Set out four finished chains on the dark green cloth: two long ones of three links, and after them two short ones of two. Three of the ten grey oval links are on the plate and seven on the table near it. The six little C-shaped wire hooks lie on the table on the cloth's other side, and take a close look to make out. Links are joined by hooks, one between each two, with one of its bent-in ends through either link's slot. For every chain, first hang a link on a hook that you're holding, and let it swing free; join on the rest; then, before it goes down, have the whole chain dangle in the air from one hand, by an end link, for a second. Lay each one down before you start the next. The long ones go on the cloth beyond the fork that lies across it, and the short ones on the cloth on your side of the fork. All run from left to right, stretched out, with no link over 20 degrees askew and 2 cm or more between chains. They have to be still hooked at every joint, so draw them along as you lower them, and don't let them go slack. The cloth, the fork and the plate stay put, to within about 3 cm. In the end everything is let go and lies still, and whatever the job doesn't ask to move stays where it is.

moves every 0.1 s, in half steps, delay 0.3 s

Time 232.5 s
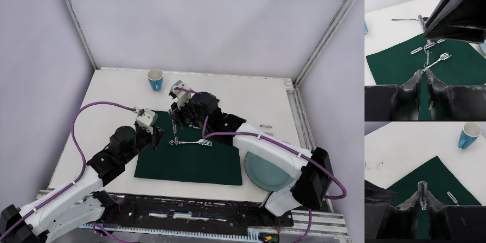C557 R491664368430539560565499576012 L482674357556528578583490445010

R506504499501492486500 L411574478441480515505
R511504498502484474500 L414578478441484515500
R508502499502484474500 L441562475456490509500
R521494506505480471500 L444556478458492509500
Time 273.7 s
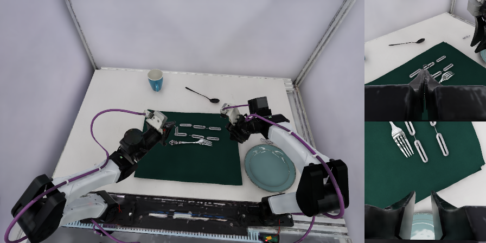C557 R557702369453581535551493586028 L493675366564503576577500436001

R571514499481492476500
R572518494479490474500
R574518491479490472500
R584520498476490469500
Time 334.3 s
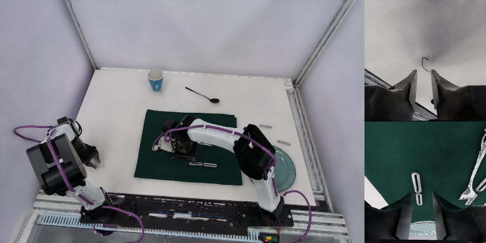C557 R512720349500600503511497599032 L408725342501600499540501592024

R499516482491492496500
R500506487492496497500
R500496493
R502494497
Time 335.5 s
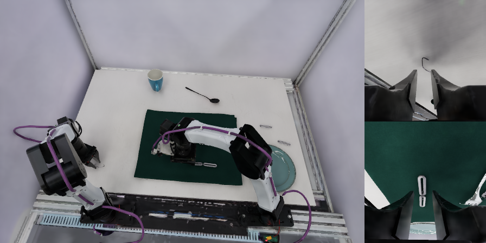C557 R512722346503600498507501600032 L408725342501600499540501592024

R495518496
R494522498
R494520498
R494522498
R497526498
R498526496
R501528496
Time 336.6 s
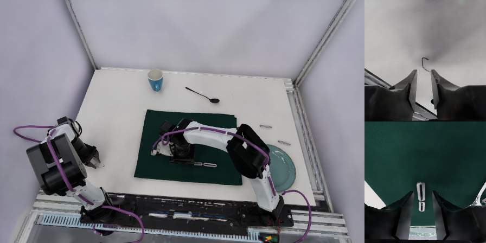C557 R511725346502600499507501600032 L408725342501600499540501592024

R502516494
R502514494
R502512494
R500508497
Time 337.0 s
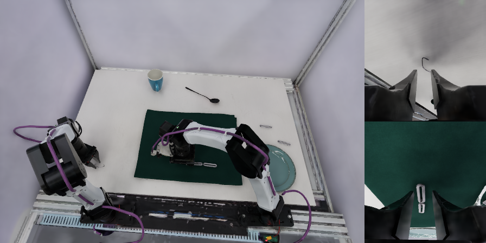C557 R511726346502600499507501600032 L408725342501600499540501592024

hold
hold
hold
hold
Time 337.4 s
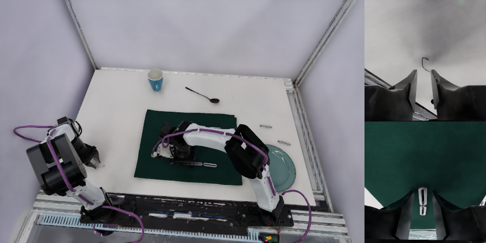C557 R511728346502600499507501600032 L408725342501600499540501592024

hold
R503500500500500500494
R503500500500500500494
R503500500500500500488
R503498500500500500488
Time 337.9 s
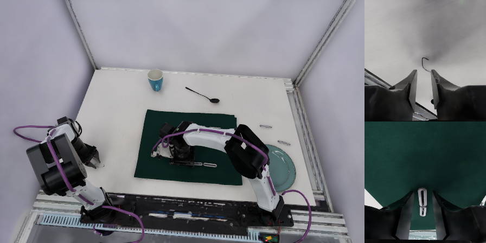C557 R511728346502600499507501600032 L408725342501600499540501592024

R501498498500500500488
R502498497500500500490
R502498497500500500491
R501498496498500499493
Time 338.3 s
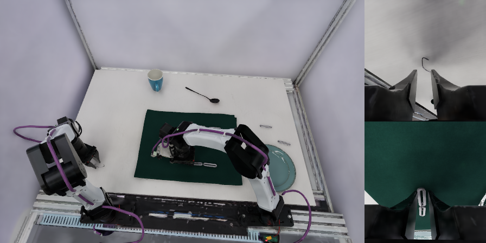C557 R511728346502600500507500600017 L408725342501600499540501592024

R501498496497500500493
R501498496497500500495
R501498496497500500504
hold
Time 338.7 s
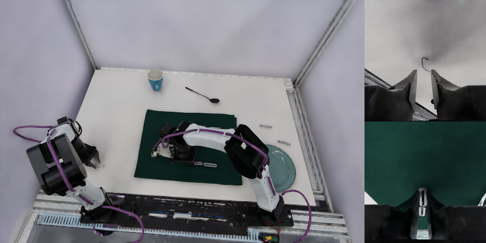C557 R511728346502600500507500600012 L408725342501600499540501592024

hold
hold
hold
hold
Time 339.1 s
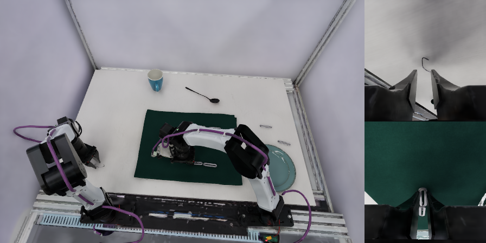C557 R511728346502600500507500600012 L408725342501600499540501592024

hold
R501494498
R501488498
R496484499
R489482502
R478480506
R468478513506500502500
R454478521510500503500
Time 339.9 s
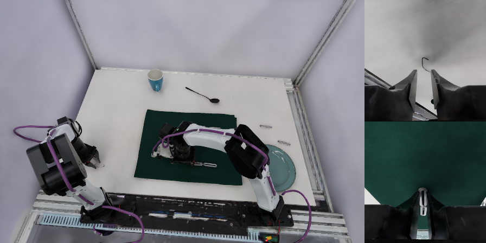C557 R512728344503600497507503600012 L408725342501600499540501592024

R454486518509500502500
R458492516507500498500
R461494515507502498500
R470494517507502498500
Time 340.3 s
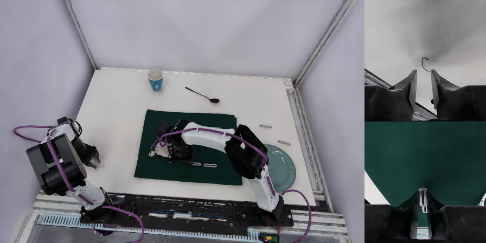C557 R508725344501600496507504600012 L408725342501600499540501592024

R472496517508502499500
R475498516508500499500
R472500517508500499500
R475500516508500499500
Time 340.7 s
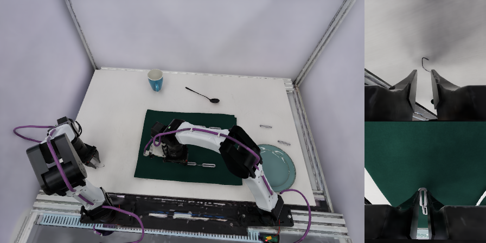C557 R504725344502600496508504600012 L408725342501600499540501592024

R476500519508500499500
R476500519510500500500
R473500519510500500500
R478500519510500500500
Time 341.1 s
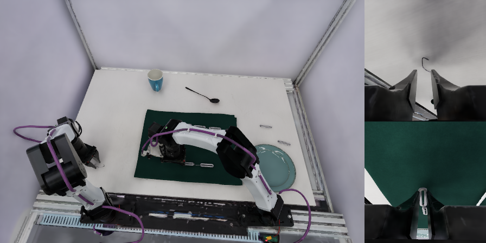C557 R502725344503600495508504600012 L408725342501600499540501592024

R481498518510500500500
R488498519510500500500
R488496519510500500500
R487496520510500500500
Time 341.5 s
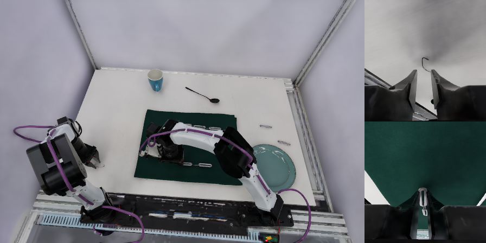C557 R500726344503600495508505600012 L408725342501600499540501592024

R488496519510500500500
R490498517509500502500
R496500512507500500500
R497500510
R497500508
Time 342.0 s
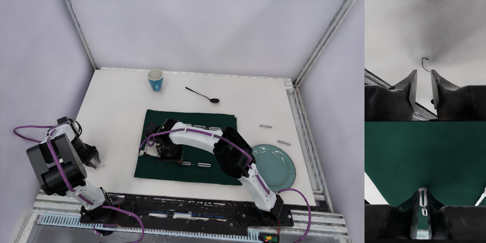C557 R498726345502600496508503600012 L408725342501600499540501592024

R495500506
R495500504
R495502504
R494500501
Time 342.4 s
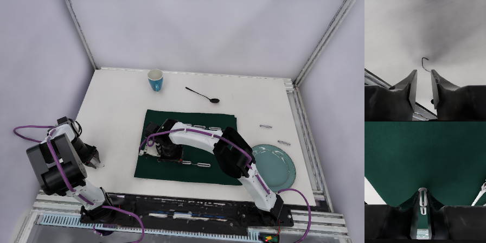C557 R499725346503600498508501600012 L408725342501600499540501592024

R497500500
hold
hold
hold
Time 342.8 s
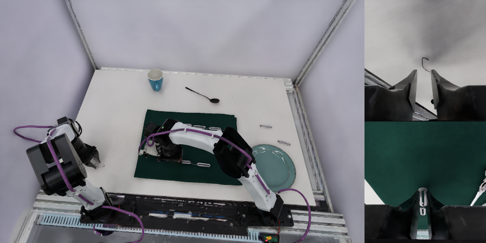C557 R498726347502600499508501600012 L408725342501600499540501592024

hold
R495500504
R490502507
R490502507
R494504505
R498504503
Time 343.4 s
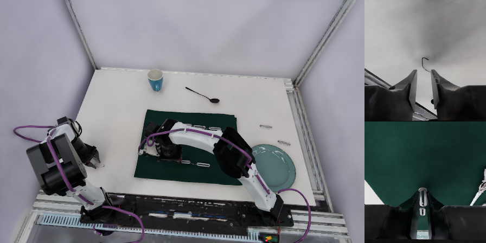C557 R497725347501600500508500600012 L408725342501600499540501592024

R496502505
R498502503496500495500
R500504503496500495500
R504502501495500494500
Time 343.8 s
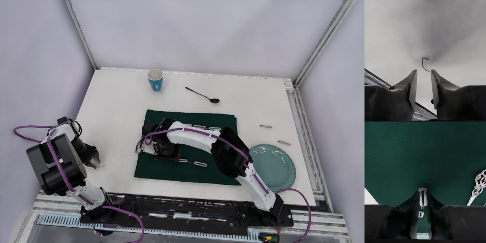C557 R494726349500600501508499600012 L408725342501600499540501592024

R510502497495500494500
R514500495495500494500
R515498494496500495500
R514498495496500495500
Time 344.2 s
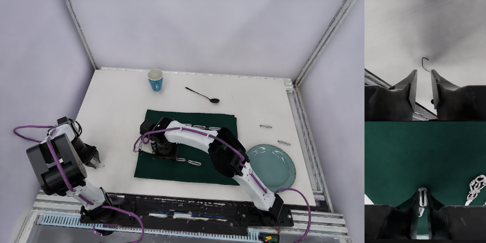C557 R492727350500600501508499600012 L408725342501600499540501592024

R514498495496500495500
R512498494
R508498496
R504498498
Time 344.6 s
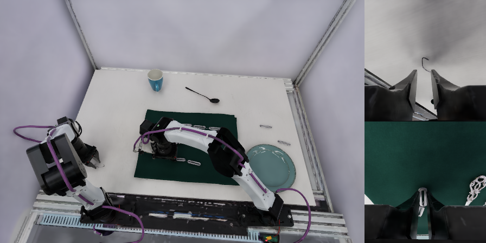C557 R493727350501600500508500600012 L408725342501600499540501592024

hold
hold
hold
hold
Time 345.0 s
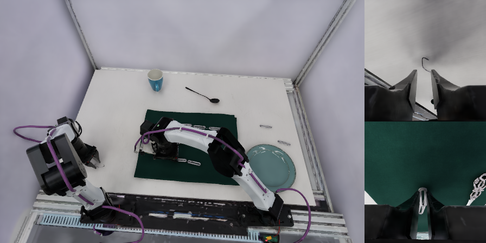C557 R494727349503600499508501600012 L408725342501600499540501592024

R492500501
R486502502
R479502502
R480506500
R487508498
R488506493
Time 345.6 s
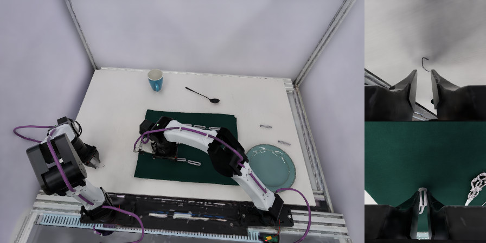C557 R492726350501600500508500600012 L408725342501600499540501592024

R486504495
R486502495
R486504495
R489504492
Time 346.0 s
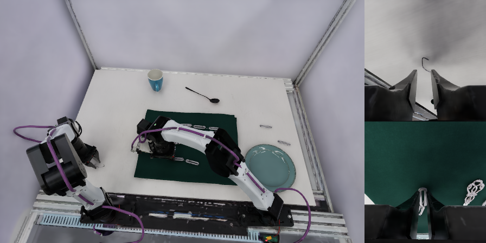C557 R490727351502600500507500600012 L408725342501600499540501592024

R492504494
R495504494
R500504493
R499504494
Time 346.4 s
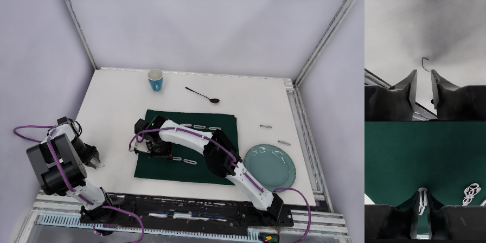C557 R488727351501600500507500600012 L408725342501600499540501592024

R499504494
R498504496
R498504496
R500504497
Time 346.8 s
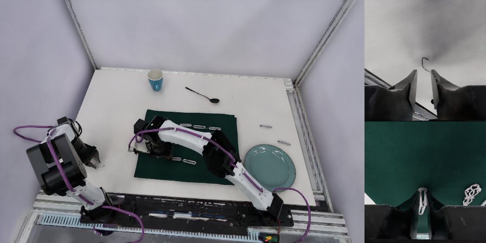C557 R488727351502600499507500600012 L408725342501600499540501592024

hold
hold
hold
hold
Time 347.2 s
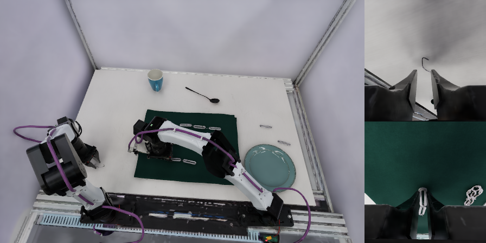C557 R487727350502600499508501600012 L408725342501600499540501592024

R500500500500500500514
R500500500500498500508
R500500500500500500505
hold
hold
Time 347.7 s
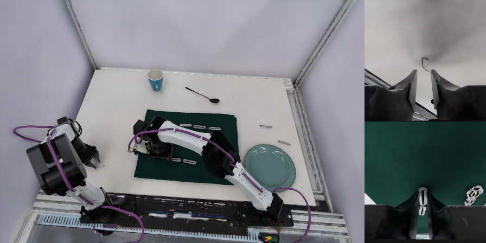C557 R487727350503600499508501600018 L408725342501600499540501592024

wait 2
R500482500
R500466500
R499432502504498508500
R500406500508500513500
R507410498511514518500
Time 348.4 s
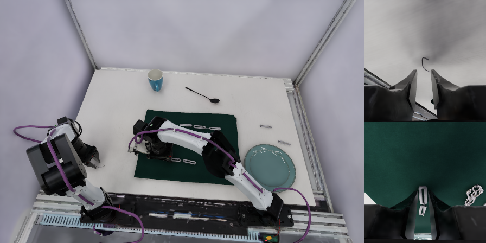C557 R487726350503600499508501600019 L408725342501600499540501592024

R507404498513528525500
R510412500515542529504
R505426506516550535500
R508440509516554535505
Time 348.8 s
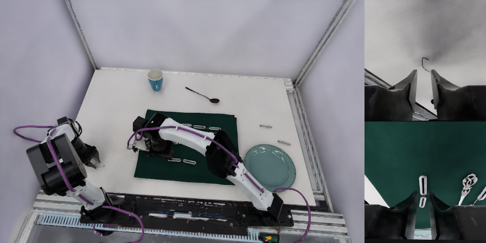C557 R489718349500600501512499599019 L408725342501600499540501592024

R515444514516556535500
R517440520519558537500
R519438524521558538500
R522436524521560538505
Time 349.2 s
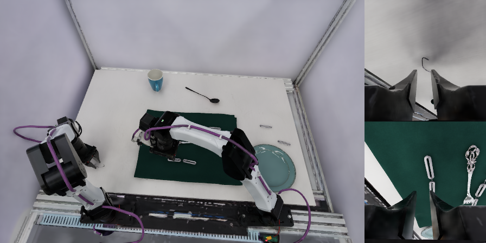C557 R493710346491599506533497595024 L408725342501600499540501592024

R523436525522560537505
R532430524522554534507
R542426521520550530500
R529440522516536525500
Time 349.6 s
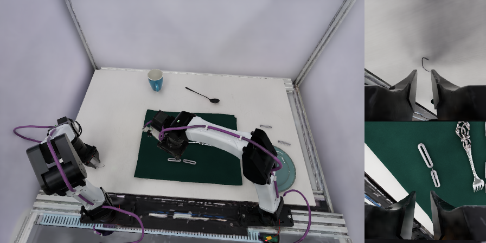C557 R498705345482597514553497585027 L408725342501600499540501592024

R513458522514524518500
R500478523510514513500
R497494520510508507500
R498496519508506506500
